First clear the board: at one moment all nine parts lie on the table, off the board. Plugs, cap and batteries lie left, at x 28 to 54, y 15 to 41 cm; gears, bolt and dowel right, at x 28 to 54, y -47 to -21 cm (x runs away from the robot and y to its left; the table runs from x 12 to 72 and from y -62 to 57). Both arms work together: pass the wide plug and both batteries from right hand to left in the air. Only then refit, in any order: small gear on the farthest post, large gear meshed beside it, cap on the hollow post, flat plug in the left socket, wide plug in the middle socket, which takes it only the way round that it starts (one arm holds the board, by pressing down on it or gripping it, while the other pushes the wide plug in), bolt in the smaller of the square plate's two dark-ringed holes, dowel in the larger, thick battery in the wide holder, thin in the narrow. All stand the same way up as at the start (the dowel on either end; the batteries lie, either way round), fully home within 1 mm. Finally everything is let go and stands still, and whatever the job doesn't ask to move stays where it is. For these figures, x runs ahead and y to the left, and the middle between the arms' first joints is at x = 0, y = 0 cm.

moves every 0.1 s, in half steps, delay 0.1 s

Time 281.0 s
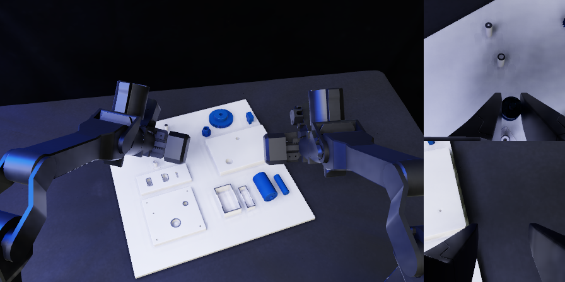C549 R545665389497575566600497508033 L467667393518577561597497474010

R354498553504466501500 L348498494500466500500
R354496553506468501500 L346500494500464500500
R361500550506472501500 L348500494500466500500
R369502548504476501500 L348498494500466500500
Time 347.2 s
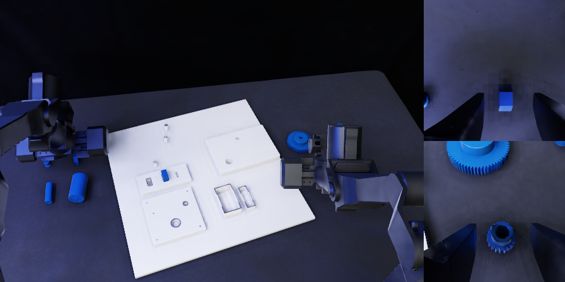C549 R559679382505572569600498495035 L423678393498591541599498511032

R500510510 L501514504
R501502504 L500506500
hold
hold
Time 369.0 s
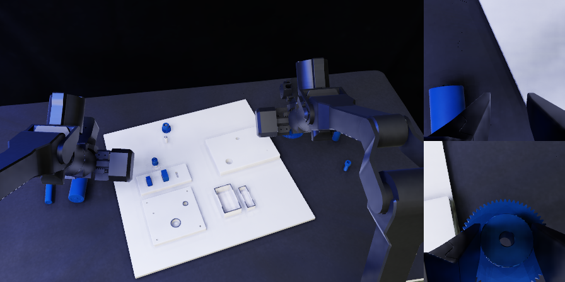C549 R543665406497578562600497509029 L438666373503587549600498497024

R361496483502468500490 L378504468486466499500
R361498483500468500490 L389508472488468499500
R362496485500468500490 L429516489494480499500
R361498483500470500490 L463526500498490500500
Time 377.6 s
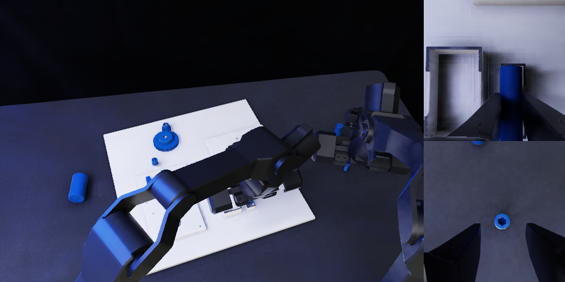C549 R577671383513587547597497478032 L519676365488592537594499533011

R505540515 L500516498
R504530511 L500514498
R501514504 L502508498
R500506502 L502504498
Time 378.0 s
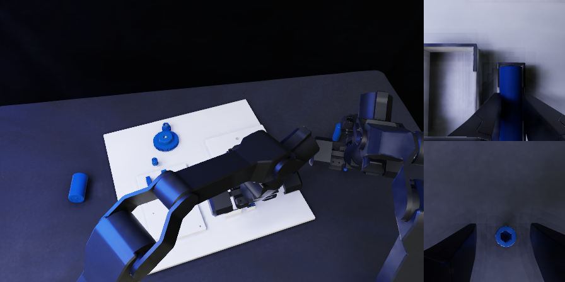C549 R578679386513587547597497478035 L519678365489592537594498533011

hold
hold
R500500498500500500471 L500500500500500500514
R500500498500500500471 L500498502502500500511
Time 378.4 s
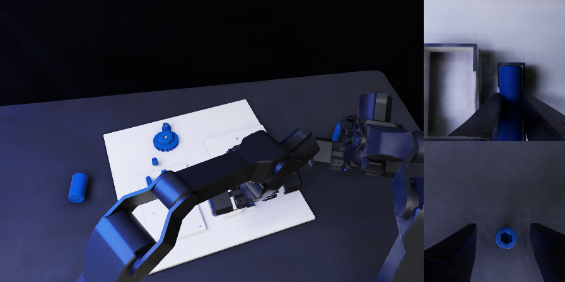C549 R578679386513587547597497478021 L520678365489592537594498533015

R500502500500500500485 L502498502502500500507
hold
L502476492
L501452484
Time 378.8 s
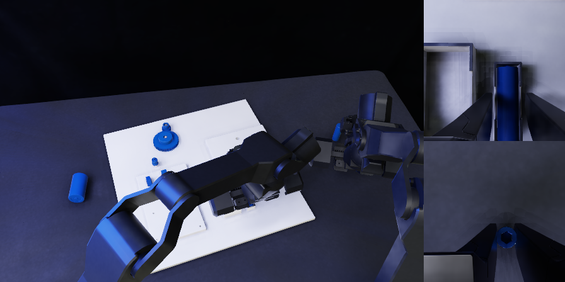C549 R578679386513587547597497478009 L520678365489592537594498533022

R500480500 L486436481498502500500
R500462500 L471430482496506499500
R494436499 L426456494492510500500
R487422495502496500491 L391484503491516502500
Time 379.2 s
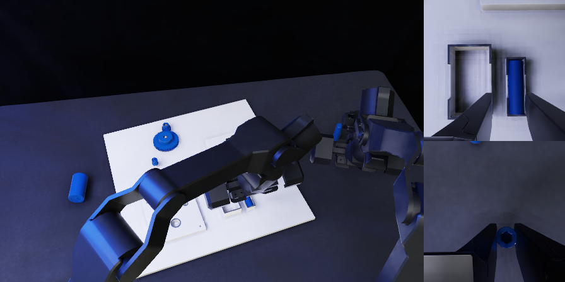C549 R577673386513588547597497478009 L514665361491593535596498529022

R446438483502486500491 L363500512491518502500
R412460473500476500491 L354502512491518502500
R377486464500464502491 L352500512494514501500
R366494459500460502491 L350502513496514501500
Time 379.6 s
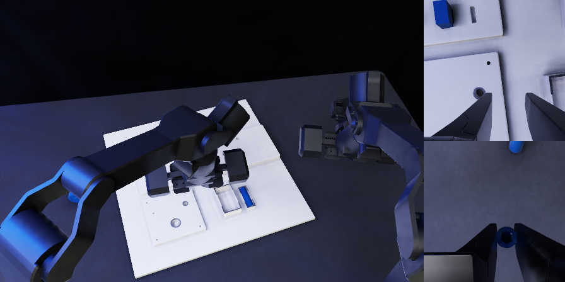C549 R563663381506587548600497492009 L486665364494595530598500518022

R358500456500456500491 L350502515498512500500
R358500456500456500491 L350502513498510500500
R360500456500454502491 L350502511500508500500
R361500454500454502491 L350502511502506500500
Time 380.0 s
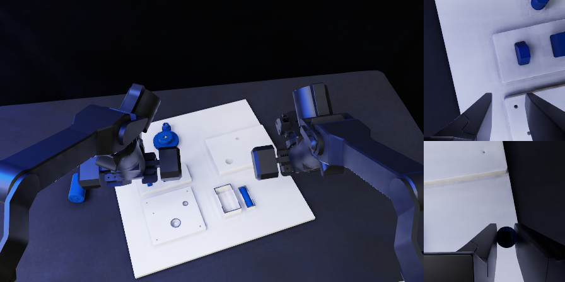C549 R534663373491587548597498523009 L456665366498596529599499511022

R359500454500454500491 L360502513504506501500
R358500456500454502491 L370502513505506503500
R360498458500456502491 L408510509503506503500
R364498457500458502491 L443516508
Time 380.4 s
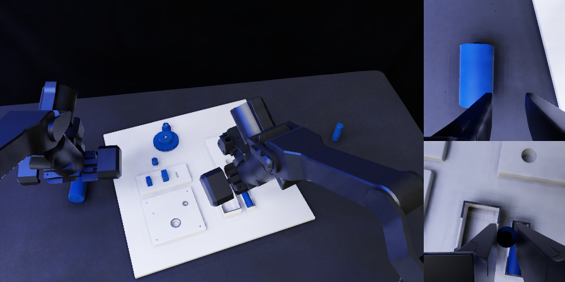C549 R507664364475587542585499552009 L430666369499595532600499507022

R389516464500468502491 L478512506
R416534474500476500491 L494506501
R455544488500488500491
R480544496
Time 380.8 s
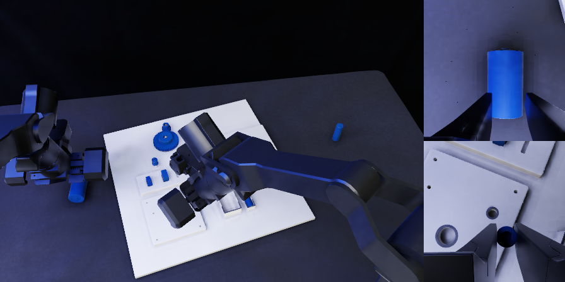C549 R489669358468587536574500567009 L428668369499595532600498507022

R496528501
R498510500
hold
hold
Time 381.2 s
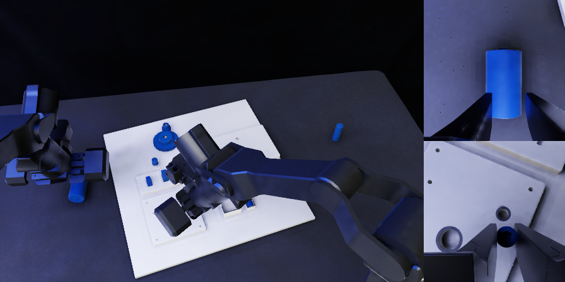C549 R489673358468587536574500567009 L428668369499595532600498507022

R490502510 L498498500502500500533
R479506522 L498500500502500500533
R482510519 L501518506500500500519
R490512510 L502538511
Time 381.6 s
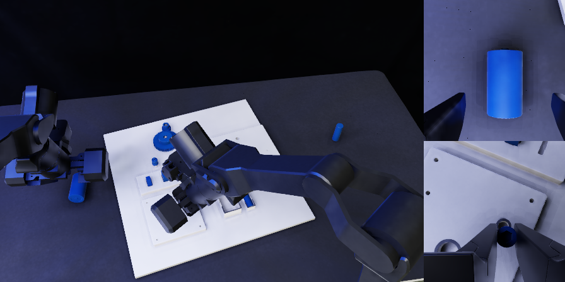C549 R486674361468587536574500567009 L428668370499595532600498507055

R495514505 L499550512
R497516503 L499552512
R500516500 L500540510
R503520497498498498491 L500530508
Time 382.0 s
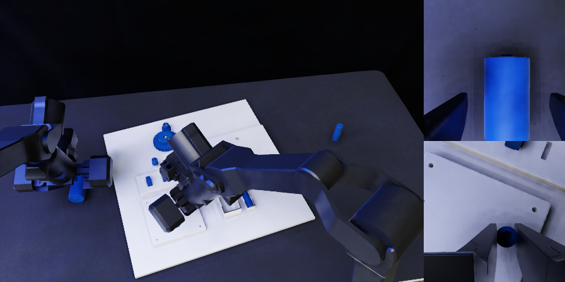C549 R486677362467587536574500567009 L428678372499595532600498507054

R500510498 L499514504
R500504500 L498504500
L498500500
hold
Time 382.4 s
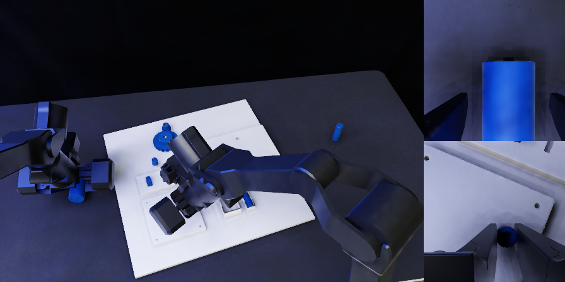C549 R486678362468588536574500567009 L428680372499595532600498507054

R500498502500500500515 L500500500502500500469
R497494503502500502515 L500500498502500500469
R495494503502500502514 L500500498500500500482
L500498500500500500494
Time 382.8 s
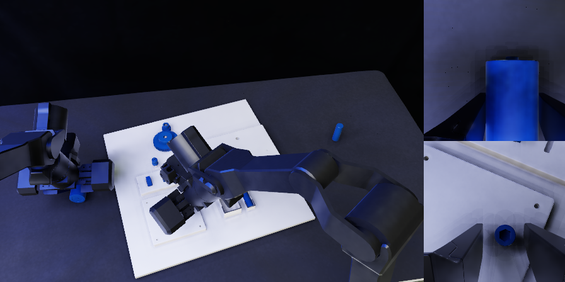C549 R486678362468588536574500567026 L428680372499595532600498507029

R508476493 L500498502500500500494
R515454485 L500500500500500500494
R540440492500506498500 L500482500500500500504
R561438503500512498500 L502462498
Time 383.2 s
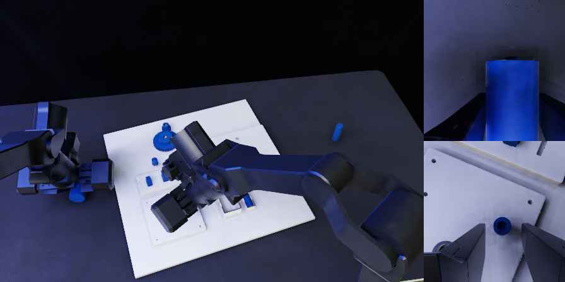C549 R489671360468588536575500566023 L428679372499595532600498507029

R595460534500528500500 L509436498
R617484557502538500500 L513422497
R630498571502544500500 L551440490497496497500
R634498571502544500500 L584462487495492497500
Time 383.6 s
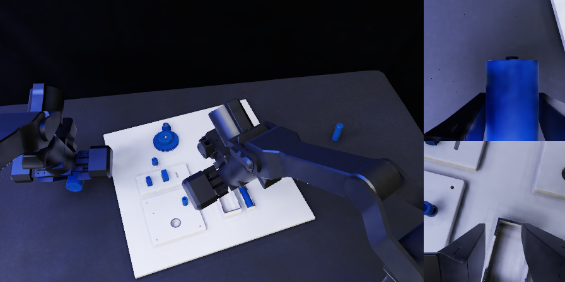C549 R510666369478587543588499548023 L432666372500595532600498507029

R634496573504544501500 L621486481495490497500
R634496573504544501500 L636494478495490497500
R634498573502542500500 L642498477496488499500
R634498573502542498500 L642498477496488499500
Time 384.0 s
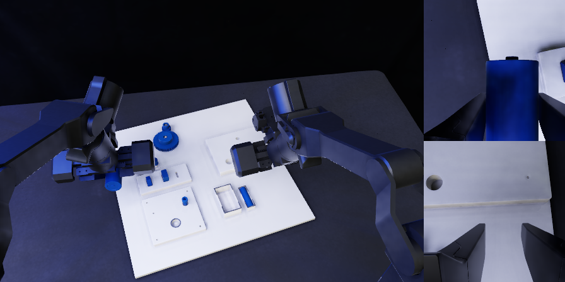C549 R537665384492587549598499518023 L458664368498596528599498514029

R636498574502540498500 L642498477500488500500
R634500571502538498500 L644496477502486500500
R624498569504532501500 L644498477504484501500
R619498564502528498500 L641498479504484499500
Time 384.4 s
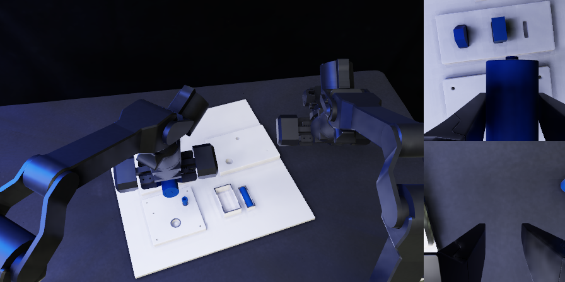C549 R563666398506586551600497492023 L487664363494596528597499524029

R586498547502520500500 L620508483506486499500
R559498531502514500500 L597518486506486499500
R525500516500506500500 L557530494504490499500
R509500506 L527538498
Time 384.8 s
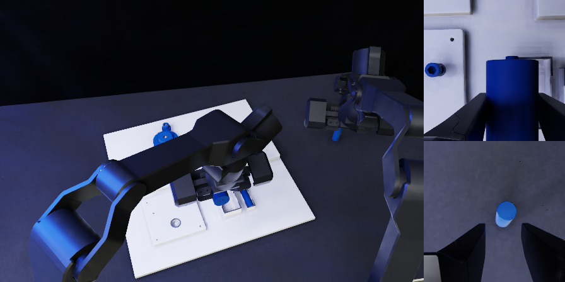C549 R576666405512586550598497482023 L507668360491595531595498533029

L504526501
L500510500
hold
hold
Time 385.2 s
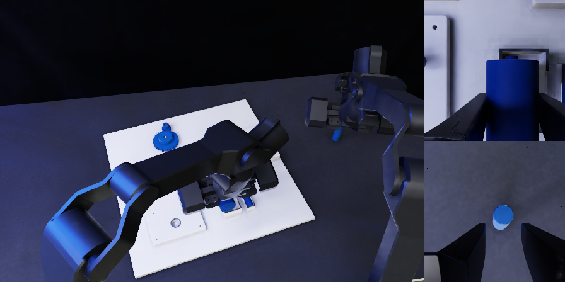C549 R576666405511586550598497482023 L507671360491595531594498533029

hold
R503518507500500500514 L510504510
R503534513500500500514 L521508519
R505548517500500500508 L513516515
R506552520 L505522505
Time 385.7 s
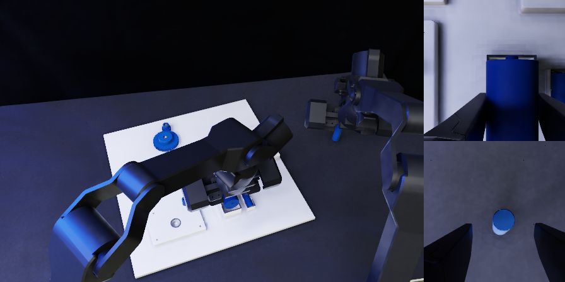C549 R577671407512586550598497482038 L509673363491595531594498533029

R505542517 L501520496
R502530511 L503514495496500499500
R501514504 L500514498
R502504502 L500514500
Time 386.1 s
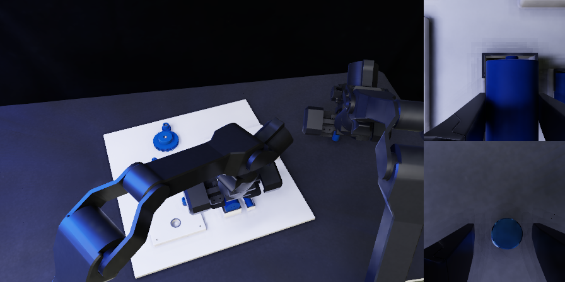C549 R577678409512586550598497482037 L509676363491595530594498533029

L500512500
L500506498
hold
hold
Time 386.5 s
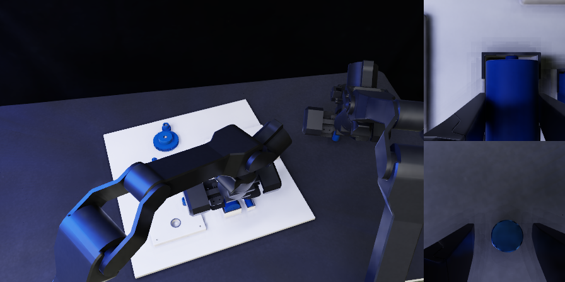C549 R577678410512586550598497482037 L509677363491595530594498533029

hold
R500502500500500500470 L500500502502500500516
R500500500500500500470 L500498502502500500516
R500500500500500500483 L500498502502500500511
R500500500500500500495
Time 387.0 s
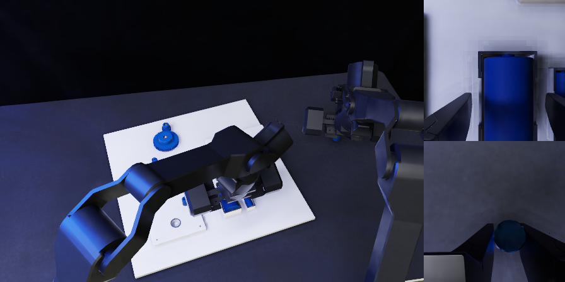C549 R577678410512586550598497482013 L510677363492595531594498533046

L499478494
L501458488
R500480500500500500504 L481440484498502500500
R500462500 L463436484498504498500
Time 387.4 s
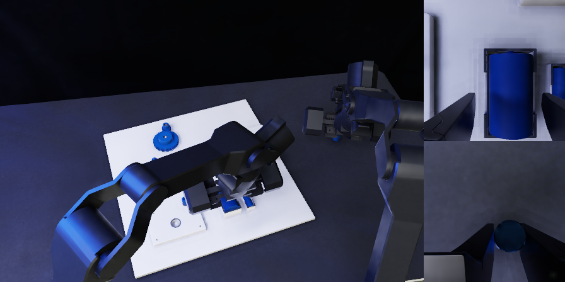C549 R577677409512586550598497482013 L509670361492595531595498533043

R493436494 L420456491501506496500
R488420489502498500490 L391478495503510497500
R452438465500490500490 L368490496503510497500
R420464444500482500504 L362490497505510497500
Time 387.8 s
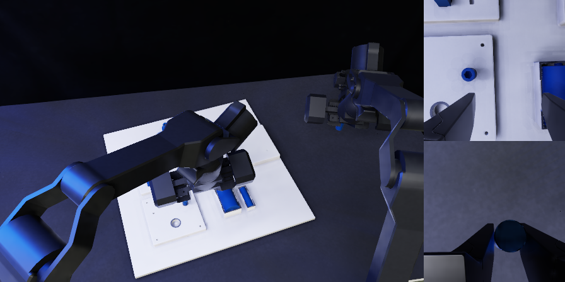C549 R574664407511585551599497484013 L489663359496595532596495527043

R389490425500474500500 L358490496509506498500
R381498415500472500500 L358490496511504498500
R379502413500468500500 L360490497510500500500
R377502413498466500490 L360488497512498502500
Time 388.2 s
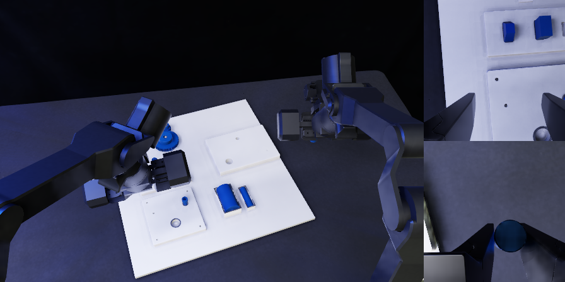C549 R554662393502585552600497501013 L464661359499593537597491524043

R377500415500462500490 L360488497513496505500
R375500414500460500504 L360488497515494507500
R376502412500458500500 L359488499514494509500
R376502412500456500500 L357490498514492511500
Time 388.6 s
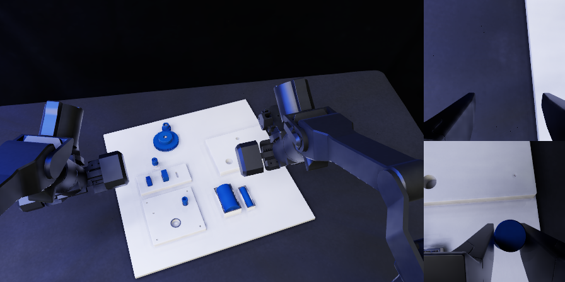C549 R527662374487585550595497531013 L433658358495589546596492527043

R378502411500454500490 L366490496514492513500
R377502413500454500490 L378488497511494515500
R379502413498454500504 L415492498508498512500
R379502413498454500500 L441494498505498507500
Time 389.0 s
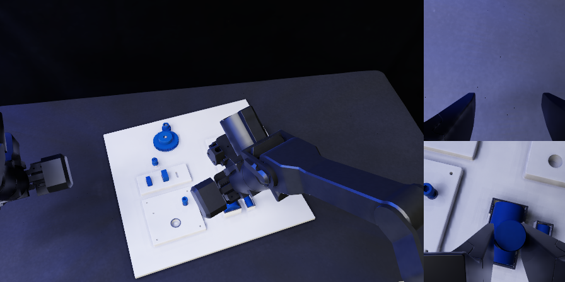C549 R502662357471585543580497559013 L409656358485584553595498530043

R400518430500462500500 L475498501
R424534445500472500500 L492498500
R461546473500486500500
R484548488500494500490
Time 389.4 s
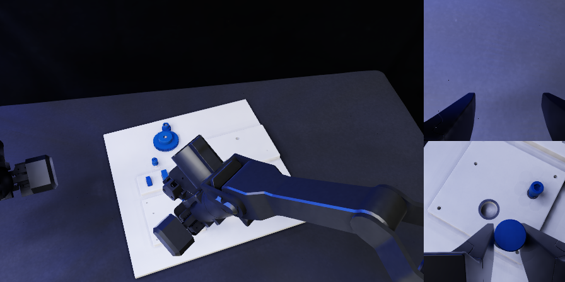C549 R487668346463586536566497575013 L406657358485583553595498531043

R498528500
R498510498500498500504
hold
hold
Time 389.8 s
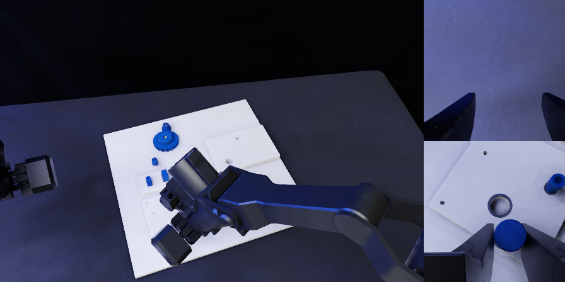C549 R487671346463585536566497575013 L406656358485583553595498531043

hold
R500500500500500500490
R485502511
R471506522500500500504
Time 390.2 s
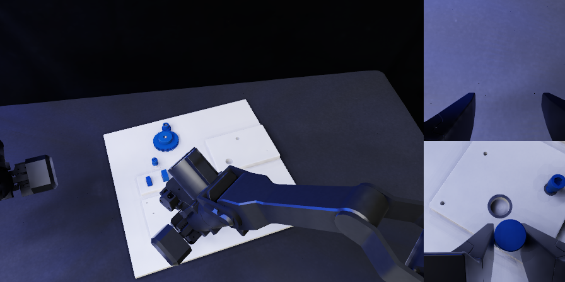C549 R486672346463586536566497575013 L406656358485583553595498531043

R471508522
R478510516
R488514510
R493516505500500500490
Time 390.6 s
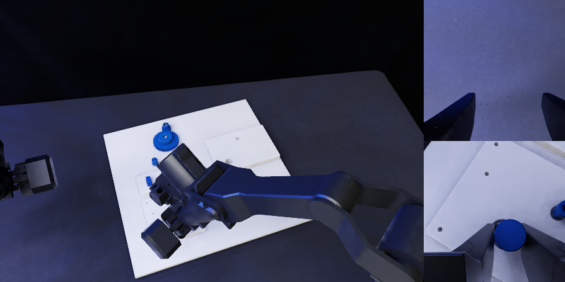C549 R481674350463586536566497575013 L406656358485583553595498531043

R500520500498500500490
R502520498497500497504
R501514496
R500506498
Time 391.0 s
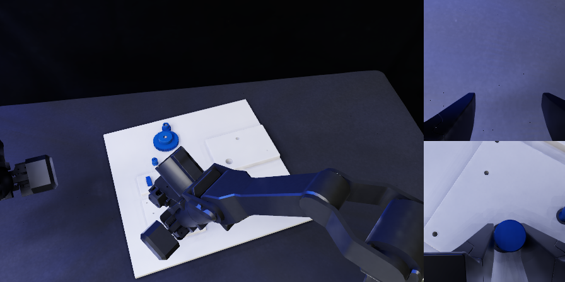C549 R481677350463586535566497575013 L406656358485583553595498531043

hold
hold
R502504498
R502504498
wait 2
R498498500502500502516
R495494503502500502516
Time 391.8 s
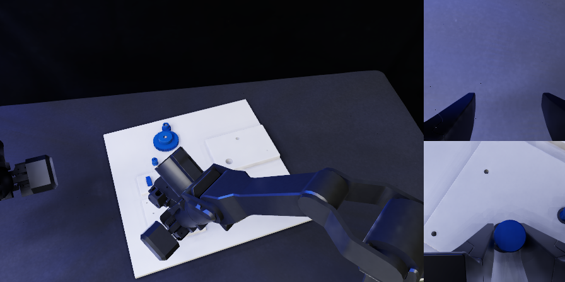C549 R481677350463586536566497575015 L406656358485583553595498531043

R498496502502500502510
R497494503
R507474495
R515450489500500500500
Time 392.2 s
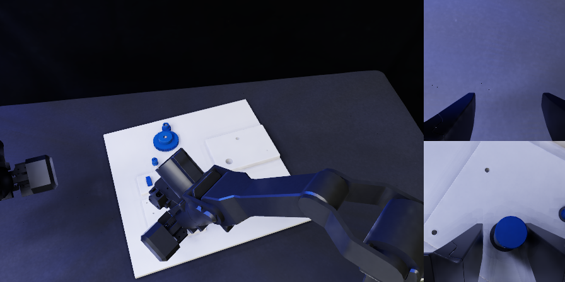C549 R481676350463586536566497575026 L406656358485583553595498531043

R544428485502504500500
R573422485503510503500
R611444495509522508500
R636470504512530513500
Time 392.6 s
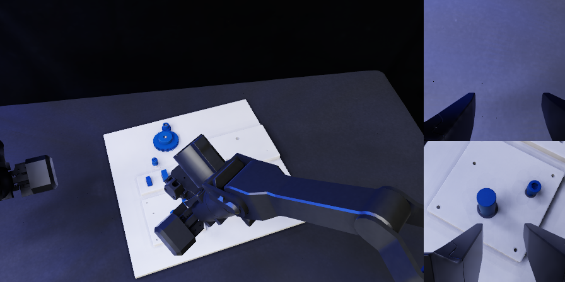C549 R492664347464585539570497571026 L406657358485583553595498531043

R643484510516536514500
R637480511518538512500
R600486509513530507500
R568488506509522504500
